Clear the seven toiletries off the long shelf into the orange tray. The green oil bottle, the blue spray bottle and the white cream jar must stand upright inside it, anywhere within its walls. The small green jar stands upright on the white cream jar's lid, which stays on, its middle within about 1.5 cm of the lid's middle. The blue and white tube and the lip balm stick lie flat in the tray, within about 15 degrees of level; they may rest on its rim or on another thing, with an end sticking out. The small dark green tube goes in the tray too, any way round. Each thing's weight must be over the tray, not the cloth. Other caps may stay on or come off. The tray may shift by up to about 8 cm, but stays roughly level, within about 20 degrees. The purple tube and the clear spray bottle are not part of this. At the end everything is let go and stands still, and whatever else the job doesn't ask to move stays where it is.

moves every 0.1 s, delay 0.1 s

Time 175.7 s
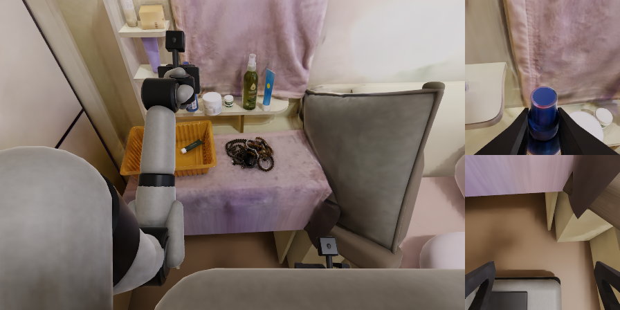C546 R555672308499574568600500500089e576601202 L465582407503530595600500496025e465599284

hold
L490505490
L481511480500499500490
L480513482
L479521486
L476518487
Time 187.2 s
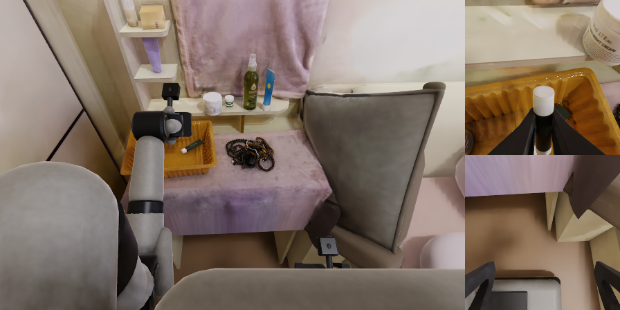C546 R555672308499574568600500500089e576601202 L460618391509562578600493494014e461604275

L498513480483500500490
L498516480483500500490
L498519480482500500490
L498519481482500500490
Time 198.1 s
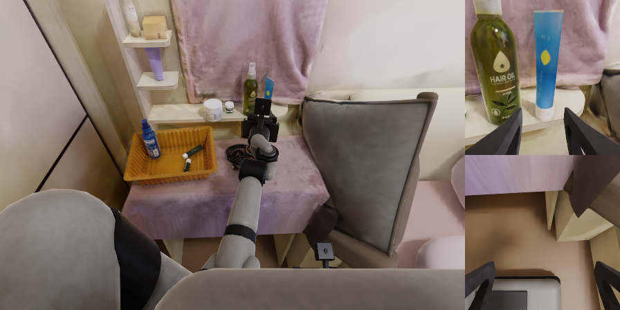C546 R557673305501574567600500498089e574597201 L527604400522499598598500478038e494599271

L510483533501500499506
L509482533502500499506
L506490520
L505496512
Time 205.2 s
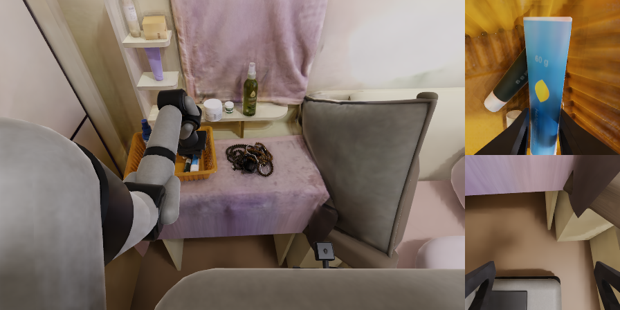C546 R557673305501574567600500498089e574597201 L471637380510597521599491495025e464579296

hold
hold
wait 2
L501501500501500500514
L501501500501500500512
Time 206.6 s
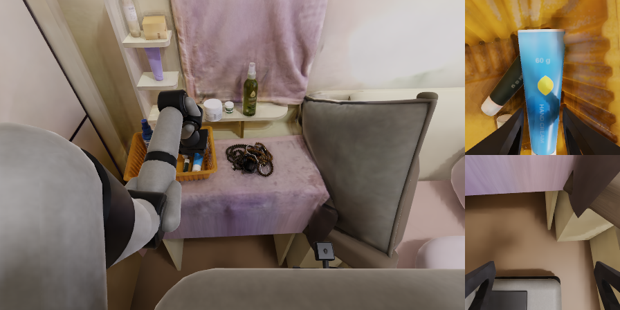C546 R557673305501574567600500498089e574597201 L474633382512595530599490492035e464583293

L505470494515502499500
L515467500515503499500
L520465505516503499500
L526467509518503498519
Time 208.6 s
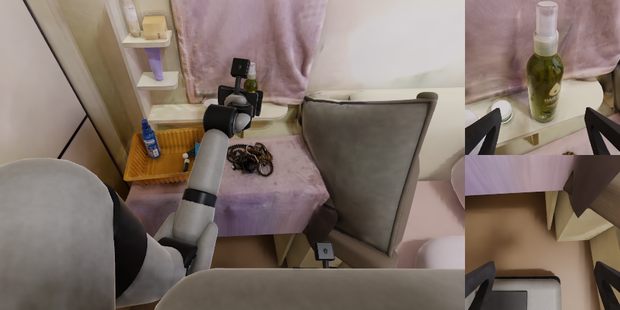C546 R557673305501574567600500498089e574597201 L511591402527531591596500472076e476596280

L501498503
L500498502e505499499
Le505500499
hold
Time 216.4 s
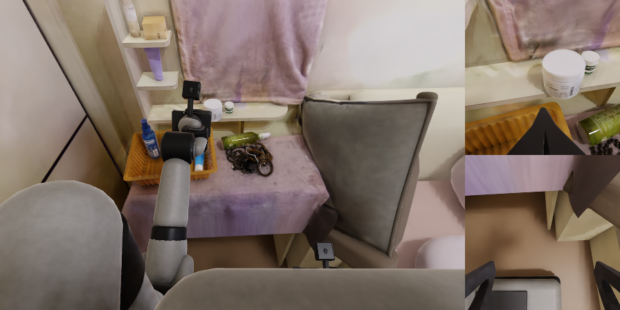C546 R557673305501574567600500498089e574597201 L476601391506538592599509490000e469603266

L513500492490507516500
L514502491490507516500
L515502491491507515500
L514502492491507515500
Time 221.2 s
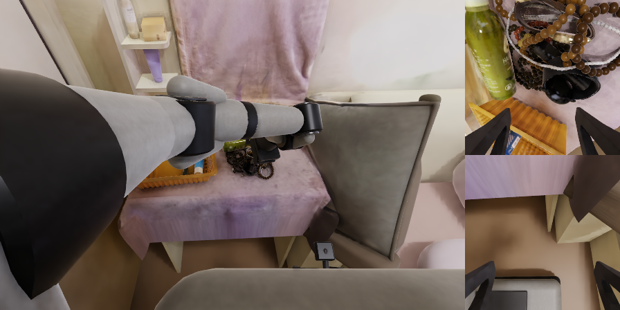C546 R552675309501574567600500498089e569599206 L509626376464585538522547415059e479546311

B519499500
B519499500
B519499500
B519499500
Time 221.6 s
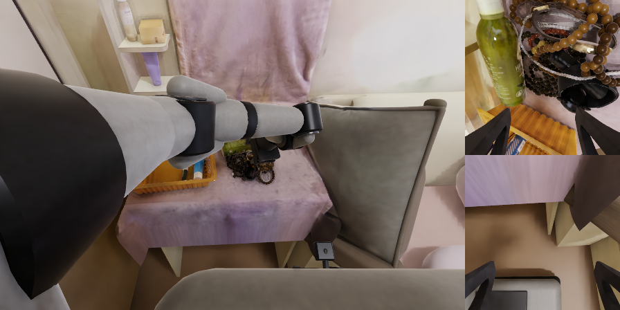C545 R558673310501574567600500499089e576597206 L515624377464585538522547415059e485544311

B519499500
B519499500
B519500500
B519500500
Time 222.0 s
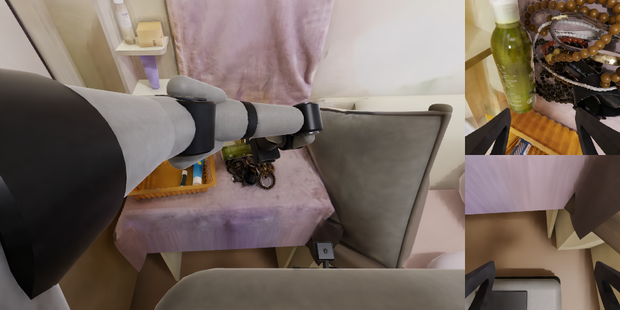C546 R558675307500574567600500499089e577599204 L515626374464585538523547415059e486546309

B519500500
B514499500
B509499500
hold
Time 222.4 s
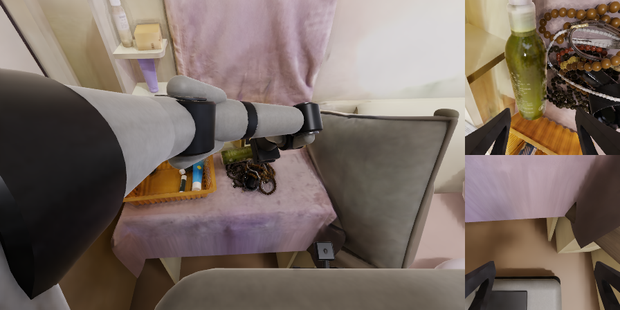C546 R554677309501574567600500498089e572601205 L512628376464585538522547415059e482548311

hold
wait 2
L496505505499498500500
L491510510497497500500
L492509511497498501500
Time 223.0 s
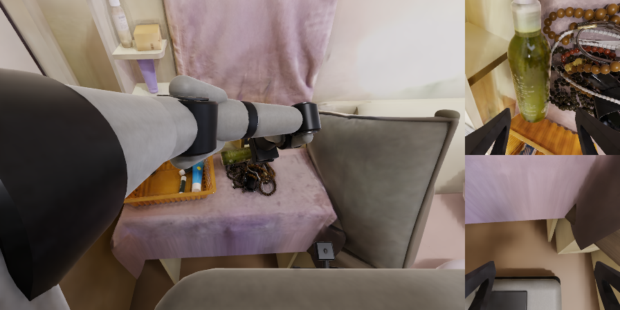C546 R554677309501574567600500498089e572601205 L510629377463586536524546415059e483548311

L498507508
L502505507
L500506504
L497507503
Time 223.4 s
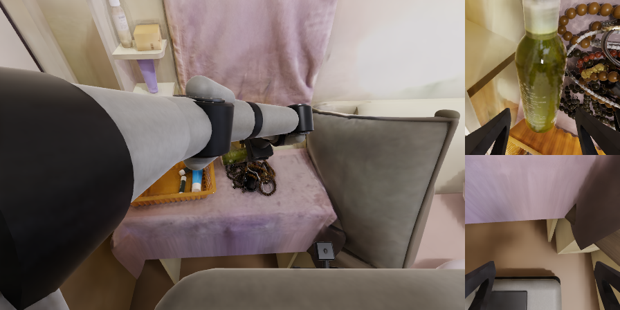C546 R554677309501574567600500498089e572601205 L508632381462586535524545414059e487548310

L498506503
L500503502
L501504501
L500506502e508498498
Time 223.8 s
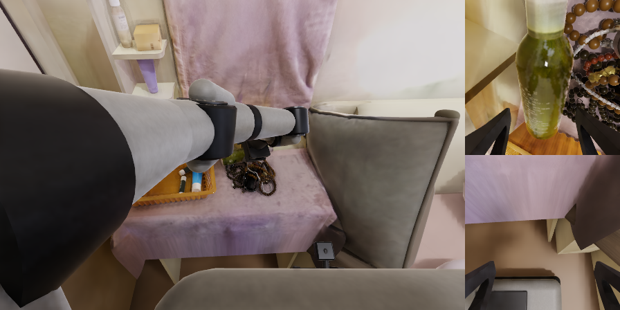C546 R554677309501574567600500498089e572601205 L506634383462586534524545414059e488548310

L500505501e507497498
L502501499
L504499500
L503499500
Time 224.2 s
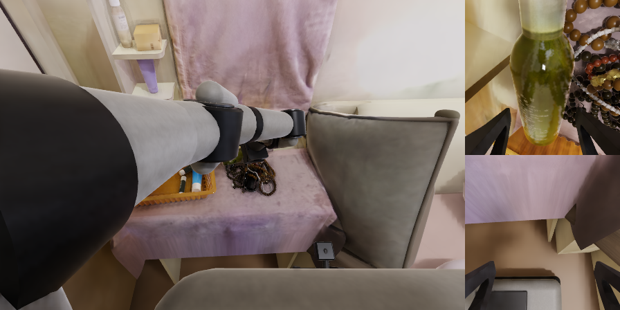C546 R554677309501574567600500498089e572601205 L505636383461586534524545414059e490549309

L504499500
L504499500
L502499500
hold
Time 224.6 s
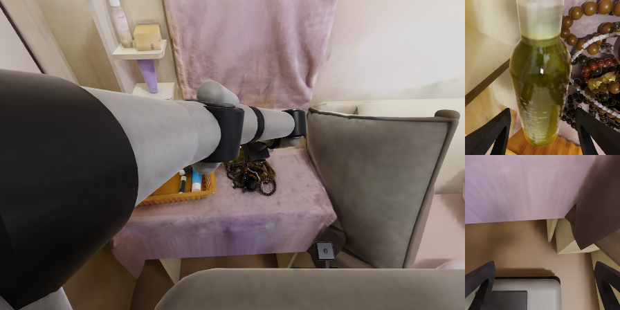C546 R554677309501574567600500498089e572601205 L506636383462586534524545414059e490549309

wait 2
L498502501
L497504502
L497504503
L499505502
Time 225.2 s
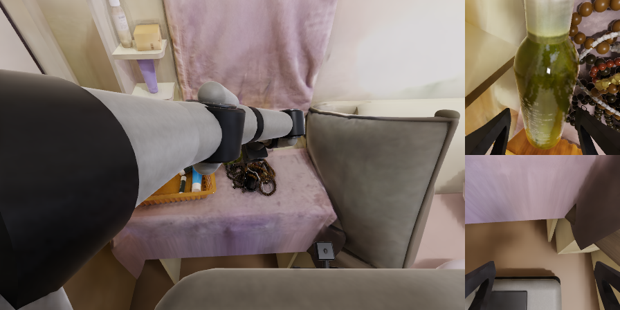C546 R554677309501574567600500498089e572601205 L505637384462586534524545414059e491549309

L499505502
L499506502
L498505502
L500503501
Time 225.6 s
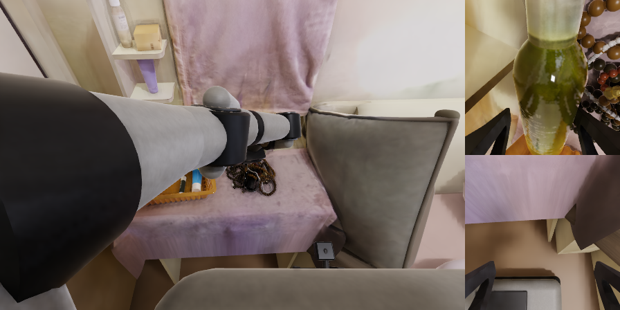C546 R554677309501574567600500498089e572601205 L503639385462586534524545414059e493550308

hold
L502499500
L502499500
L502499500
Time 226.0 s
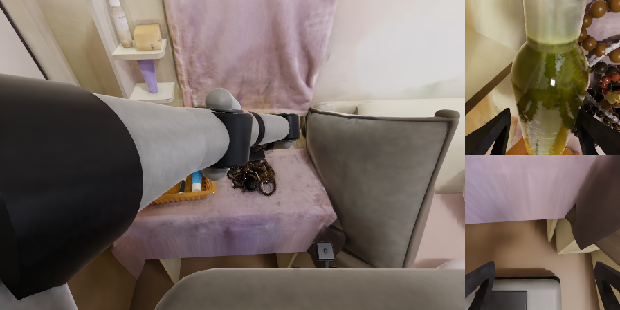C546 R554677309501574567600500498089e572601205 L503640385462586534524545414059e493551308

hold
hold
hold
L500498499500500500460
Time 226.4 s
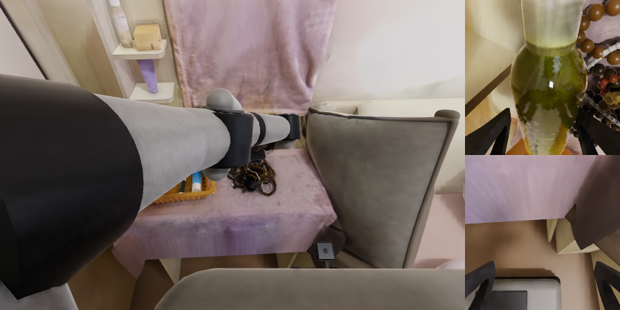C546 R554677309501574567600500498089e572601205 L504640385462586534524545414059e493551308

L500498499500500500460
L500492498500500500460
L501487496500500500460
L498476491501500500460
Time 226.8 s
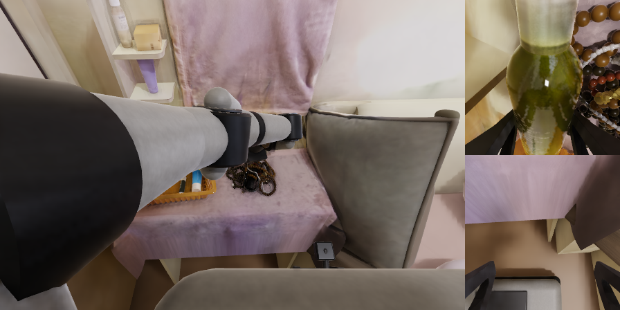C546 R554677309501574567600500498089e572601205 L506639384464587534524543413045e492550309

L494467488
L489475496502499502490
L488487503502499503490
L491496502
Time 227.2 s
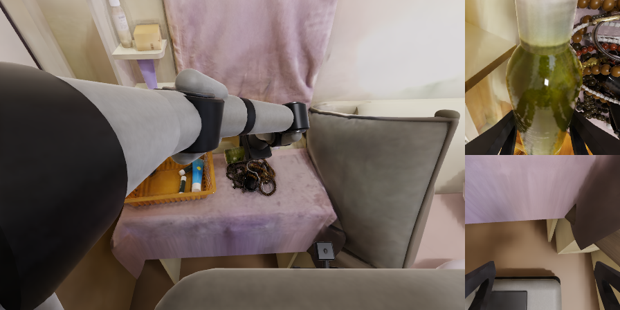C546 R554677309501574567600500498089e572601205 L507632380465587534524543413045e484546310

L494496501
L494496501
L494496501
L495496502
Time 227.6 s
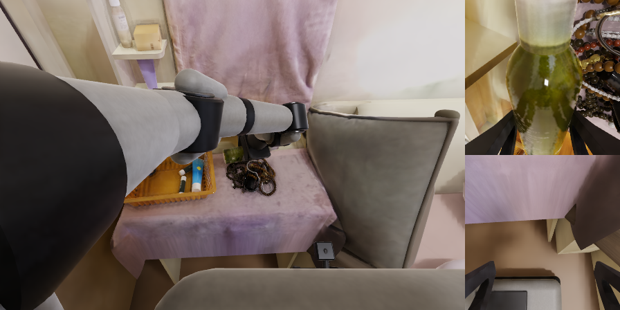C546 R554677309501574567600500498089e572601205 L506632380464587534524544413045e484545310

L497496502
L499497501
L499498501
hold
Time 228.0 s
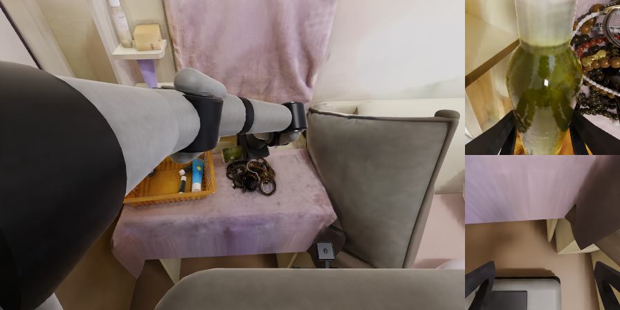C546 R554677309501574567600500498089e572601205 L505631380463586534524544414045e484545310

hold
hold
hold
L500490496505497494490
L500482492509494488490
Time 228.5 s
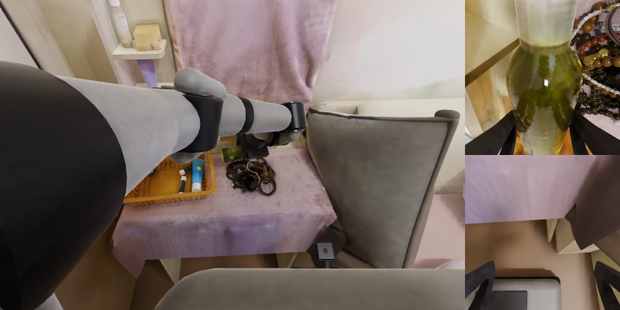C546 R554677309501574567600500498089e572601205 L505630380464586536525546415045e481546310

L490477489510492486490
L480478486510492487490
L473481485510492486490
L472485485510492486490
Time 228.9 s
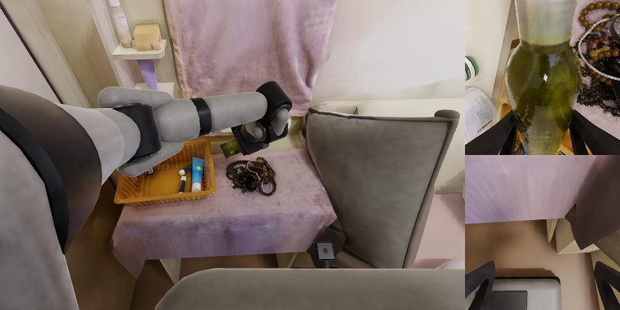C546 R554677309501574567600500498089e572600205 L503618377478585548542553426045e460554308

L468494485509492486490
R499497500 L468495485508493486490
R498497502 L466490493511492486490
R499499502 L465491497513492486490
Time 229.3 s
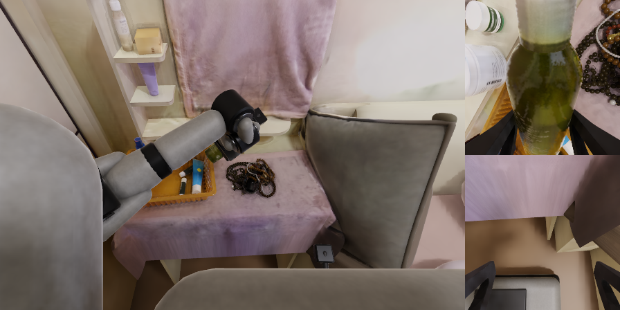C546 R558674309501575567600500498089e575596206 L495610373490581557561551439045e446570295

R499499502 L466499495512493486490
L465502496511493486490e479528454
L465503497511493486490e486529453
L469505497511493485490
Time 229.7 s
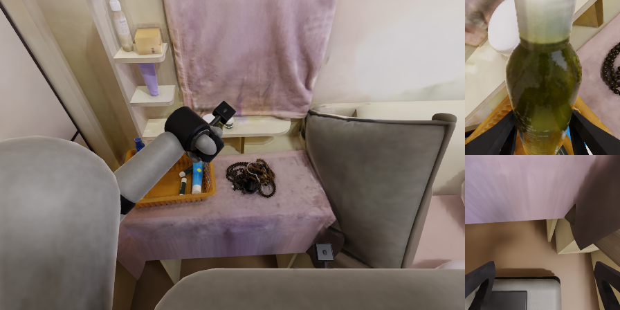C546 R558674309501574567600500498089e575596207 L480608374498571570577546456045e436580279

L471509497511494485490
L470509499511494485490
L473511498511494485490e510525458
L474513499511494485490e518527460
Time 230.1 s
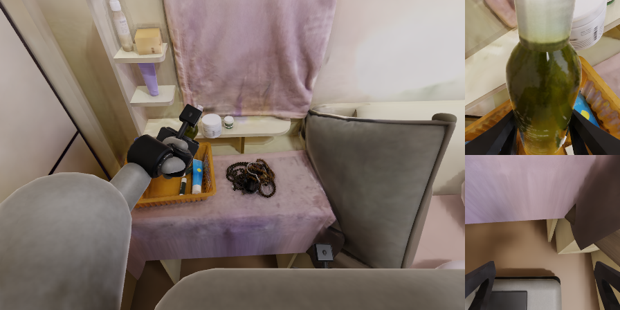C546 R558674309501574567600500498089e575596207 L465611375503559581589535471045e434589262

L477517500512494484490
L481520500511494485490
L487513500507496491490
L495512500506497491490
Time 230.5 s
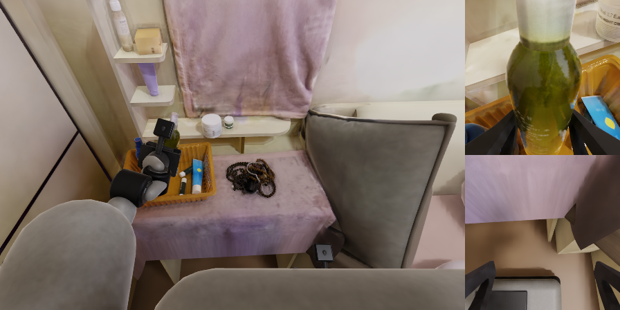C546 R558674309501574567600500498089e575596207 L455618375505546589596521484045e440597250

L496507503508497490490e520513490
L494510501507496491490e522513490
L495510500506497493490
L498507500505498494490
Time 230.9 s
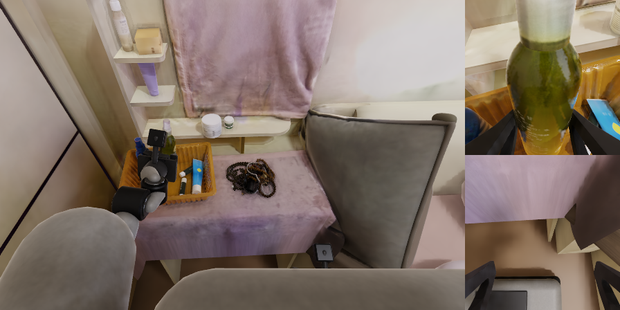C546 R558674309501574567600500498089e575596207 L453624375505538592599511490045e446601246

L498502501506497495490
L500500501506497495490
L500502500505498495490
L500503500505498495490
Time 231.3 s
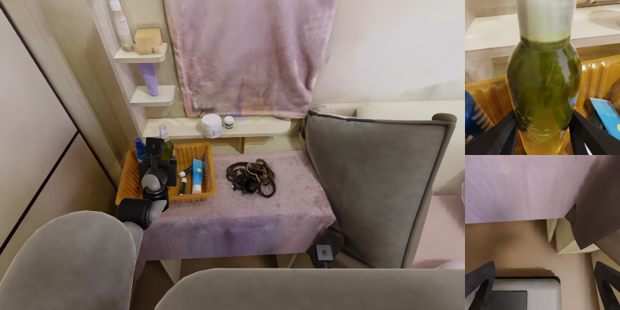C546 R558674309501574567600500498089e575596207 L452627376504533594600505494045e450603245

L500503501505498495490e515506497
L501501500504499496490
hold
hold
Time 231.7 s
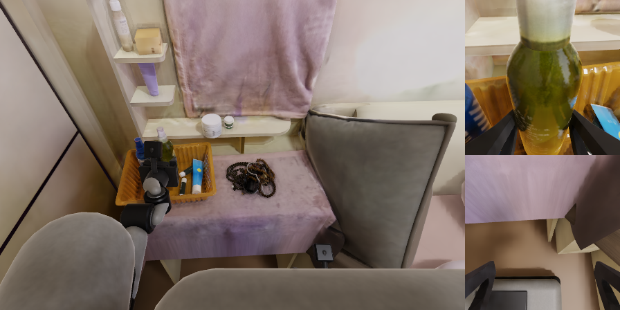C546 R558674309501574567600500498089e575596207 L452628376504527596600500496045e454604244

hold
hold
hold
hold
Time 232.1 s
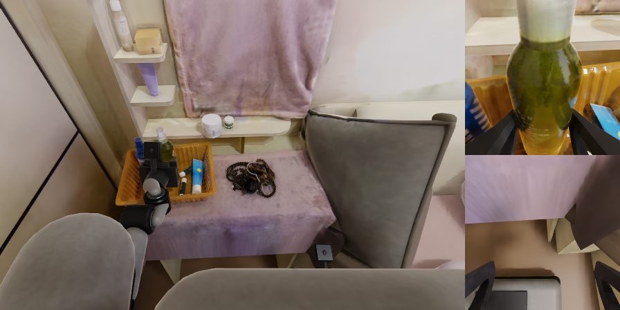C546 R558674309501574567600500498089e575596207 L452628376504527596600499496045e454605244

hold
hold
L500499500500500500521
L500499500499500500521
L500499500500500500519
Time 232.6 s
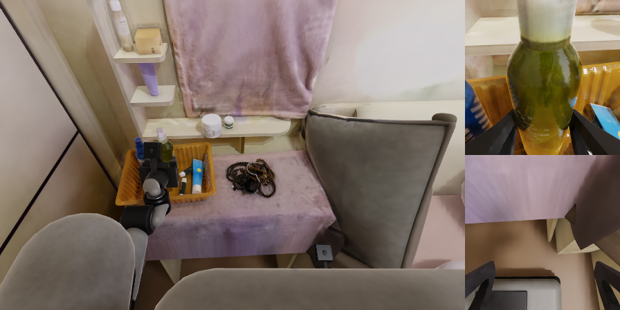C546 R558674309501574567600500498089e575596207 L452628376504526596600500496053e454605244

L500500500500500500504
hold
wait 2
L502490489497501500500
L503481478496501500500
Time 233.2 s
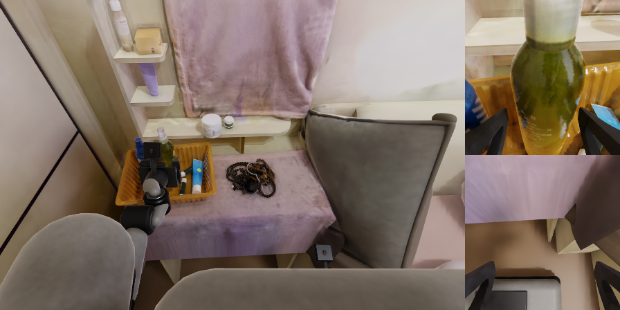C546 R558674309501574567600500498089e575596207 L452627376504527596600499496064e454604243

L512470471491503501500
L520470468484505502500
L533467483483506502500
L539467498484505503500
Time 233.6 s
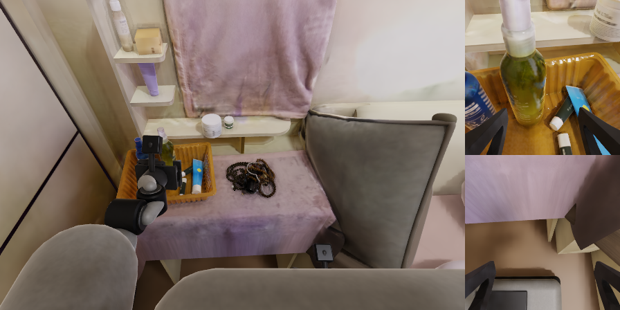C546 R558674309501574567600500498089e575596207 L458618364508543590600500492064e452603239

L537471513487505502520
L530471521491505501520
L525477522491504501511e517496553
L523481524489503501509e521492554
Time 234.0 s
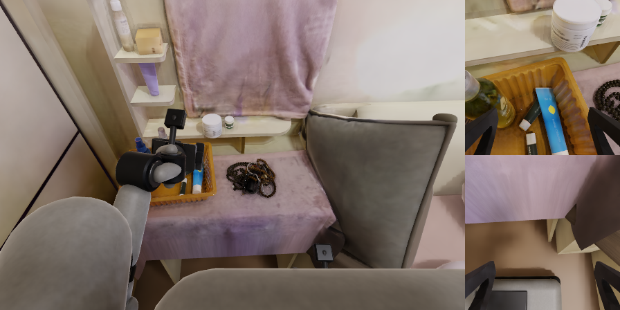C546 R558674309501574567600500498089e575596207 L471609368512560579599502484082e452602256

L521480527490503500508
L518479527491503501505
L513484517495503501500
L510489514496502500500
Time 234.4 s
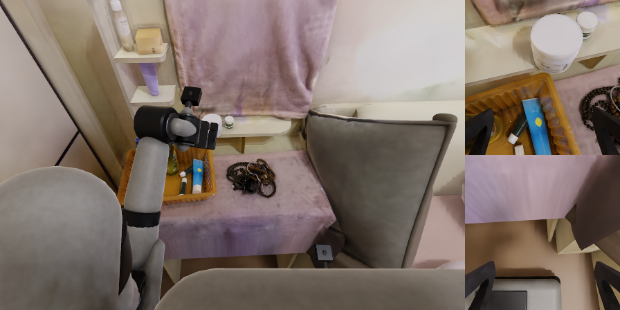C546 R558674309501574567600500498089e575596207 L478603378513571569598501481089e459598275

L507495512495502500500
L508495513495502500500
L508490512497502500500
L507493509497502500500
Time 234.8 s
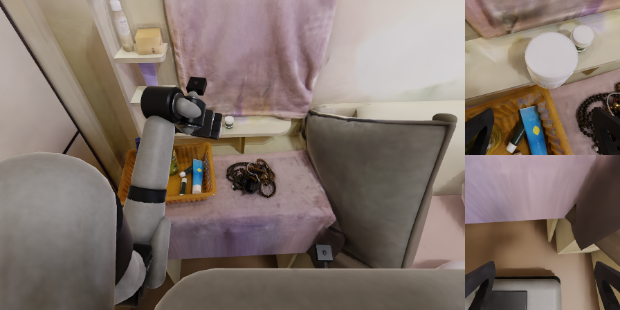C546 R558674309501574567600500498089e575596207 L480602383513575565598500479089e460593283

L506496506497502500500
L504496505
L504496505498501501500
L504496505
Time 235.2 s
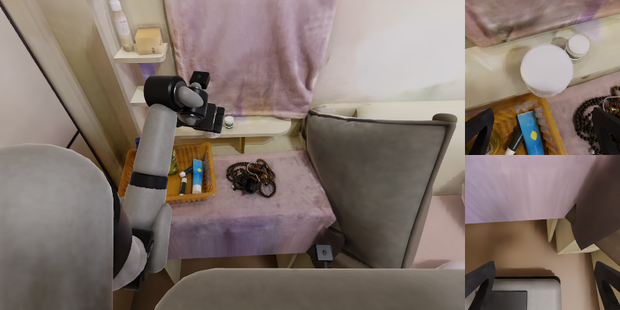C546 R558674309501574567600500498089e575596207 L482601386514577563598500478089e460590288

L504496505498501500500
L503497502
L502498500
L502498499
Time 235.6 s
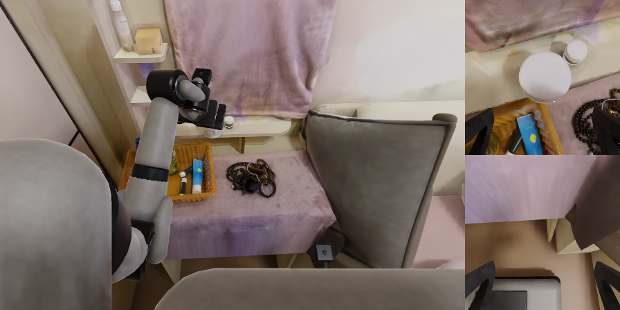C546 R558674309501574567600500498089e575596207 L483600388515578561597499478089e461588290

L501499499
L501498499
L501499499
hold
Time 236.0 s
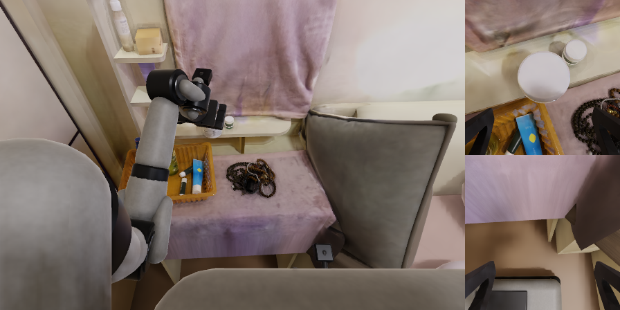C546 R558674309501574567600500498089e575596207 L483600388515578561597499477089e461588290

hold
hold
hold
L503508509
L506517519500501500500
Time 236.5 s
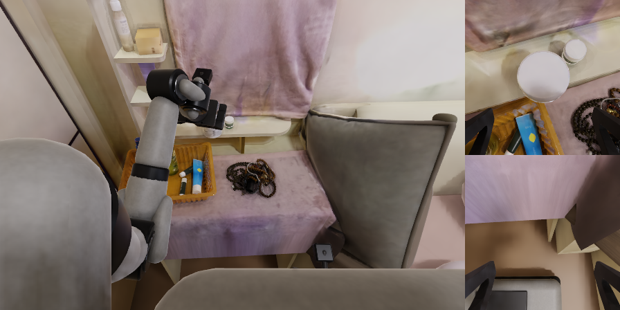C546 R558674309501574567600500498089e575596207 L483601388515578561597499477089e461587291

L506523524
L501522523
L499514515501500501500
L499510511
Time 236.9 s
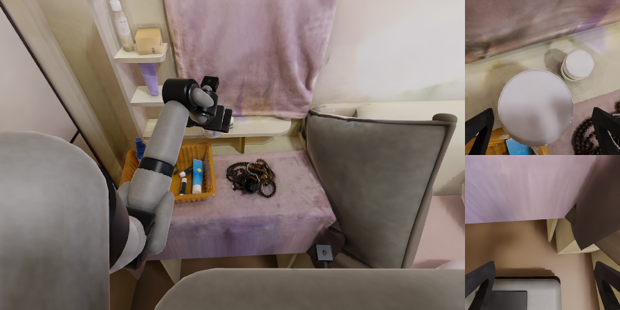C546 R558674309501574567600500498089e575596207 L487610396516579560597498476089e460585293

L499510511501501501500e506498502
L498507507500501501460e506500501
L501501502500500499460
L502498501501500499460
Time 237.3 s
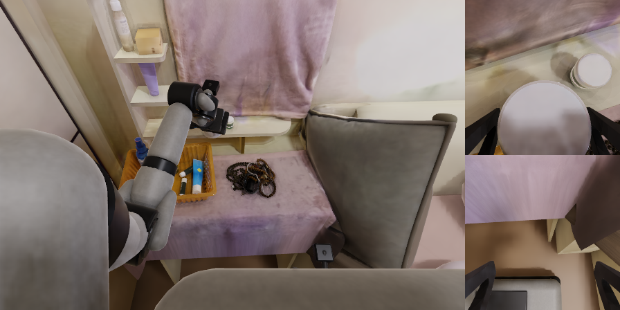C546 R558674309501574567600500498089e575596207 L486614399516579560597500475069e461584295

L500498501501500499460
L499498501501500500460
L499499501501500500460
L499494501
